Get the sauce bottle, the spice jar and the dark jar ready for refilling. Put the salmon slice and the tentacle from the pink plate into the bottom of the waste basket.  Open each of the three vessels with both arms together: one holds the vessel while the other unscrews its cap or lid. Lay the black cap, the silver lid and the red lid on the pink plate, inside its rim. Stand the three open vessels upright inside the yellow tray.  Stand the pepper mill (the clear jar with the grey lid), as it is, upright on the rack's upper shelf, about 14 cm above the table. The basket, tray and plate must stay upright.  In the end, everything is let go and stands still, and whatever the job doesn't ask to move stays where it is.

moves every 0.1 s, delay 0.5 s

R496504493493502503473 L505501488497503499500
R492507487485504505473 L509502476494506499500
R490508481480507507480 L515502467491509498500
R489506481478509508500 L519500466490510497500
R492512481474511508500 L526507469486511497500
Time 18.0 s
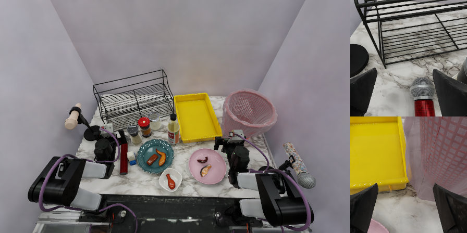C551 R567682364498511599600497502088 L416685371483509598599502516087

R495520479471512508500 L532518469482512497500
R495522475470513508500 L537526473479511498500
R495518474471513508500 L539526477478509498500
R494513474472513508500 L540521485480506498500
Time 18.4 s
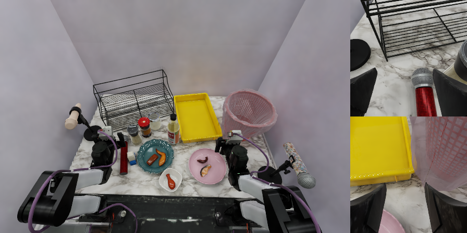C551 R563683360498521598600501502061 L417683364486511598599503514087

R494510474473513507500 L537510493484502498500
R494510474474514507500 L534500500488499498500
R493512473473513506500 L531500503489498499500
R493512472473513505500 L519497504493497499500
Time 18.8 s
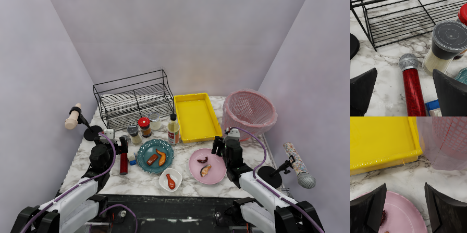C551 R559687355502544590599508494061 L426683356498522598600502502087

R493509473474513505500 L508494504498496498500
R491507473474513506500 L500491504501496498500
R490507473474513506500 L500489505502497498500
R488507472473512507500 L501488505503498498500
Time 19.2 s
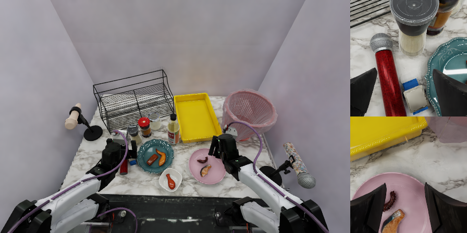C551 R555690349505565576598513483061 L439689352506540592600502493087

R486506471473512507500 L502487505503498498500
R485505470473511507500 L502487506503498498500
R485504471474511506500 L503488505503499499500
R488501477481508505500 L502492503
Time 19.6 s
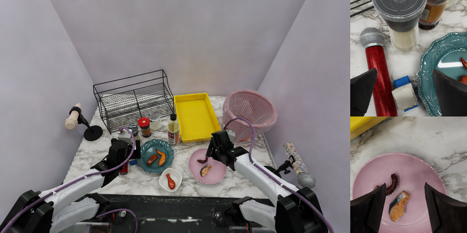C551 R553693343508582557594512470061 L442691351505545589600502494087

R490500478482508504500 L502498500
R490499480484507504500
R490498483484507504500
R491498486487506503500
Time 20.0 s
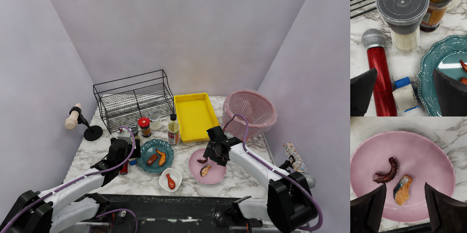C551 R549696337507594535590509457061 L441689352503545589600501496087

R493497486488505502500
R493496487488505502500
R493496488488505502500
R493497488488505502500
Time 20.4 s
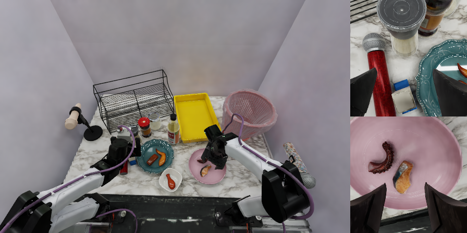C551 R546698332504598518586506450061 L442688353504543590600500496087

R494497488489504502500
R496495491492503501500
R498494494494502500500
R499494496496502500500
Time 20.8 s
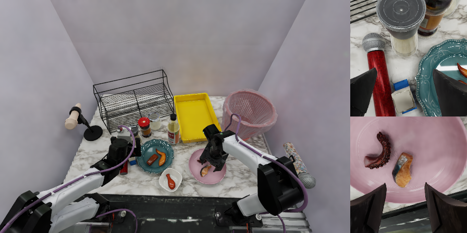C551 R544699330502600508584503446061 L442688353504543590600500496087

R500494496497502500500
R500495496497502499500
R501495497
R500496498
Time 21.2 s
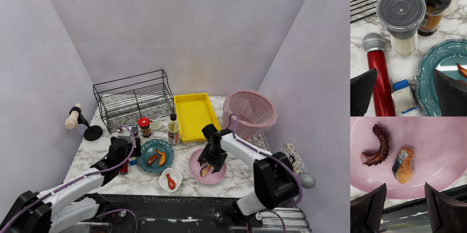C551 R542700328500600501583501444061 L442688353504543590600500496087

R501499498
R501501498
hold
hold
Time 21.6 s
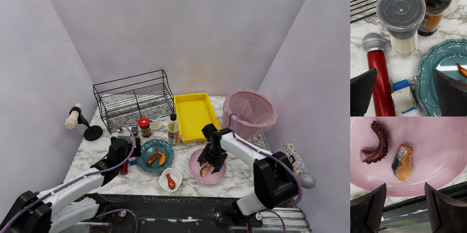C551 R542699327499600499582500443061 L442688353504543590600500496087

hold
hold
R498511503 L500504511502500500500
R496521507501498500500 L500508522503499500500
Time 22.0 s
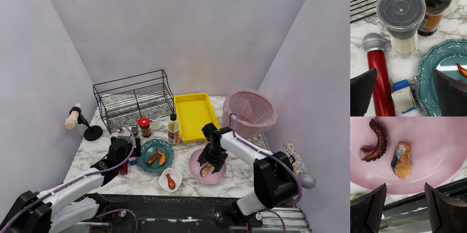C551 R542698327500600498581499442061 L442688353504543590600500496087

R496528506 L500511534506499500500
R497532505 L500509540509500499500
R499529503 L502499543512501498500
R499526503 L504492543514502497500
R499519503502499501491 L505487540514502497500
R499513503502499501491 L505484538513502497500
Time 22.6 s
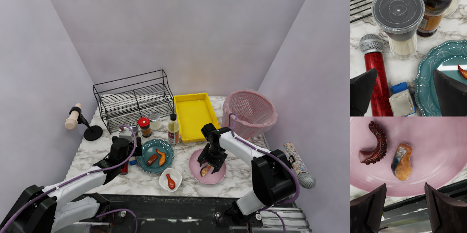C551 R542701327500600497582498442061 L443691355503544590600501496087

R500507502502499501489 L504481529511502497500
R500506501502499501495 L503484519508501498500
R501506500501499500494 L502484513506501498494
R501506498 L502485511505501499494
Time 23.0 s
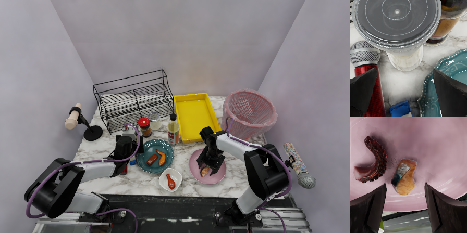C551 R541708328501600496582497442060 L442699364501543590600503497087

R502506498 L500487510504501499460
R502506498 L501488509504501499460
R502506498 L501490507504501499460
R502506497 L501492506503500500460
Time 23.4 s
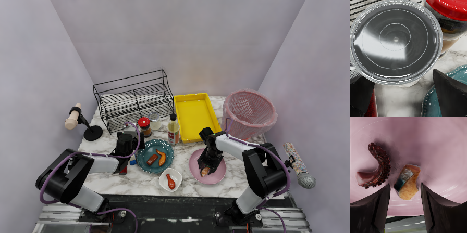C551 R541709329500600497582499442048 L443698369502537593600501498086

R502506497500499499460 L499479505503500500460
R502506497500499499460 L496467505503500499460
R504506497500499499464 L493455503504502498490
R504506497499499498464 L491448500505503496490
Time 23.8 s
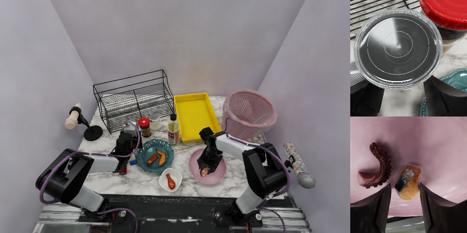C551 R540709329499600498582499442046 L443697370503537593600501496055

R503506497499499498464 L490448498504506495490
R504506497 L491454496501508496490
R504490497 L492458496499508497490
R505475497 L495459497498508498490
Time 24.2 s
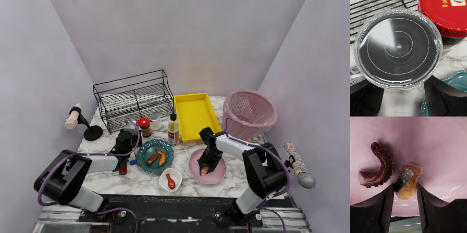C551 R540709329499600498582500443037 L443694372504536593600501496055

R508461500502498497490 L497460499498507498490
R510448506506497497490 L496460501497505499490
R514441515510495496490 L496460505497503499490
R519442518511494495490 L495460507497502500490
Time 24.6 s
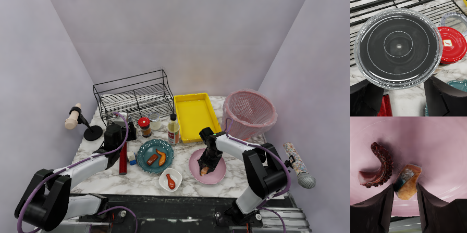C551 R540709329499600498582500443037 L438677373507529595600496494055

R524449518510494494490 L495461512
R530455518509495493490 L495466516497500501490
R532456519509495493490 L495475521496500501490
R531455522510494493490 L495480524495499501490
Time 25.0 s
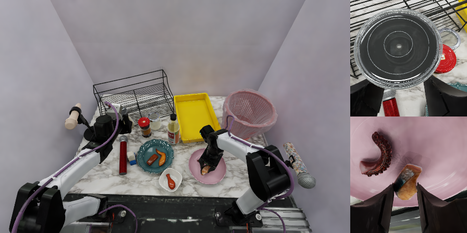C551 R541703329500600499583500444037 L435664375511530595599494490055

R530454524511494494490 L494485527496499501490
R531454523511494494490 L492487531497499501490
R531455523511494494490 L492492534498499502490
R531455522511494493490 L492496536
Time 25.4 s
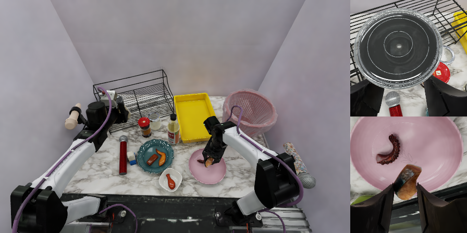C551 R545691335503600508585502448037 L433649381511529595599495490055

R531455523511493493490 L492501537499499503490
R531455523511493493490 L492504538
R532456523511494493490 L492505536500499503490
R531459523510494493490 L492503534
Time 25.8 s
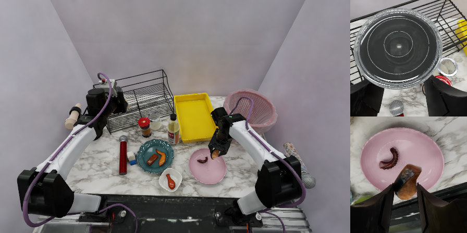C551 R552681342506599515587502451037 L431644391509532594600496492055

R531461523509494493490 L494498522503500502490
R531463524509494493490 L498492512504500501490
R532464525509494493490 L500487504504500500490
R532464525510494493490 L502484503505500500490
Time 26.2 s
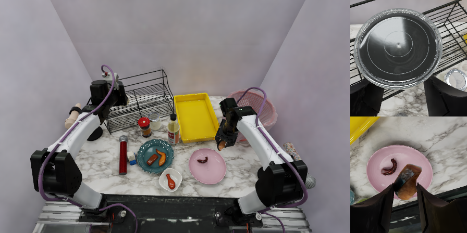C551 R559671349508596525590504456037 L428647403506535593600498494055

R532464526510494493490 L501485503505500500490
R531464527510494494490 L501486503505500500490
R531466528510493494490 L500487503505500500490
R531467529511493495490 L500487502504500500490
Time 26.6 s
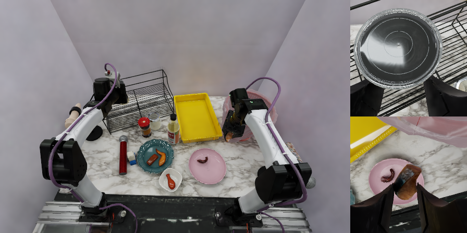C551 R567661356511593534592504461037 L426651409505538592600500495055

R530470529511492495490 L500489502503500500490
R530471531512492495490 L500491500
R521476525511494496490 L500495500
R519478526512494497490 L500499499
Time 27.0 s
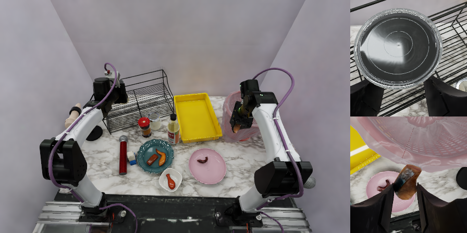C551 R576653364514590542594502465037 L426650409505537593600500495055

R518479526513494497490
R520478529514494497490
R517479525513496497490
R514480524513496497490
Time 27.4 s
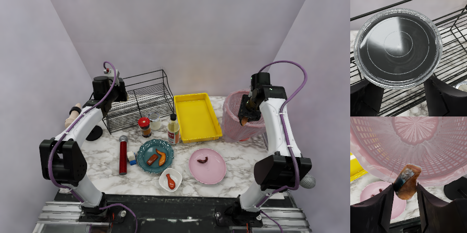C551 R585648370515587547595500469037 L426647410505534594600500495055

R512480522513496497490
R512480522513497498490
R513483520512498498490
R513485519511498498490
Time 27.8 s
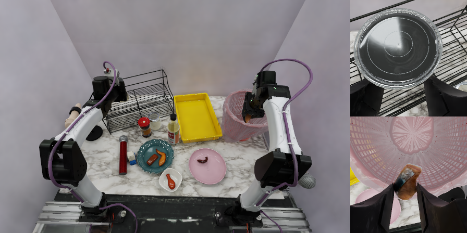C551 R589648375515585551596499473037 L426647410505534594600500495055

R512487518510497498490
R511489517510497498490
R511490516509498498490
R508491513507498499490
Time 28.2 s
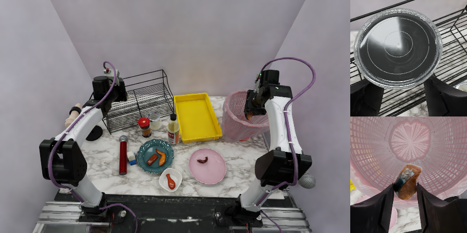C551 R592647378515582556597499475037 L426647410505534594600500495055

R507489511507499499490
R506489510506499499490
R505488509506499499490
R505488509506499499490
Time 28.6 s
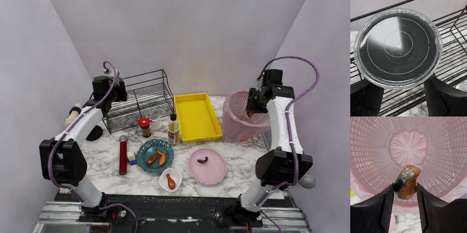C551 R594646381516579560597499476037 L426647410505534594600500495055

R505488509506499499490 L500502499
R505488508506500499490 L500502499
R504489506505500499490 L500502499
R502491505504500499490 L500502499
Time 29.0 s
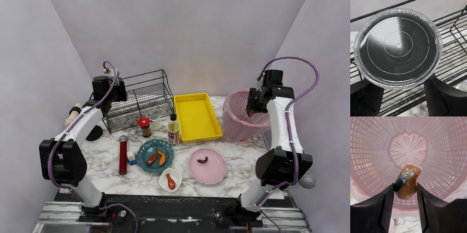C551 R595646381515578560597499477037 L426647410505534594600500495055

R500492503503500500490 L500502499
R500494501 L500502499
R500497500 L500502499
L500502499
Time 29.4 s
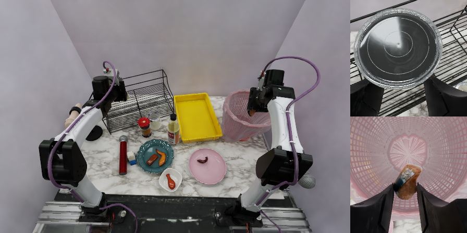C551 R596645383515577562597499477037 L426647410505533594600500495055

L499502499
L499502500
hold
hold
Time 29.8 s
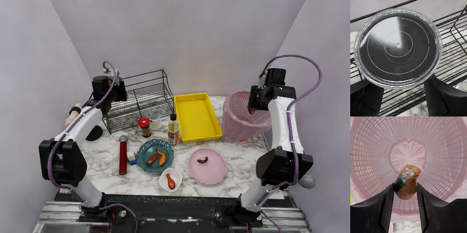C551 R596643384516575565597499478037 L426647410505533594600500495055

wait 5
R500511506497500500490 L501514499
R501523513495500501490 L501526498
R502535519493500502490 L501536497
R502545522491500503490 L500537499
R501547522492500503490 L501526502504500500490
R500544521493500503490 L501515506506500500490
R498542518495500504490 L501505508507500500490
R496544514496500504490 L501502507505500500490
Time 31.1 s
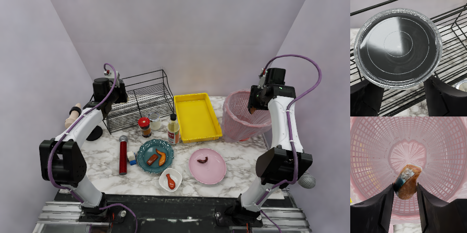C551 R597645385515575564597499478037 L426652409505536593600500495055

R494548510496499505490 L501503506503500500490
R493553506495500505490 L501503505
R492557504494500505490 L501505504501500500532
R492558503494500506490 L501505504501500500532
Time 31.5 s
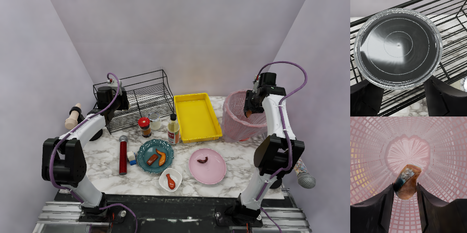C551 R598659391513582556597500478037 L426661407505537593600500495055

R491558501495500506490 L501506504501500500531
R490557500496499506490 L501513500
R491555499496500505490 L500512489495500500500
R491554499496500505490 L500507480494500500500
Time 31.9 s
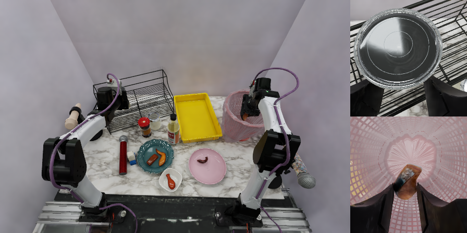C551 R597670394510584553598502478037 L426660408505535594600500495056

R492550500497500504490 L500503472494500500500
R492548498497499504490 L500494466496500500500
R493536497497499503490 L499493463
R494524497498500502490 L500500462497500500500
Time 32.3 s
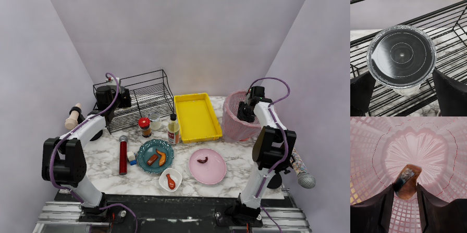C551 R596685394506587549597506478037 L426657410505528596600500495086

R495515497 L500508472495500500500
R495512496 L501511483494500500500
R494513494497500502516 L501509492495500500500
R494514492496500502516 L501510493495500500500
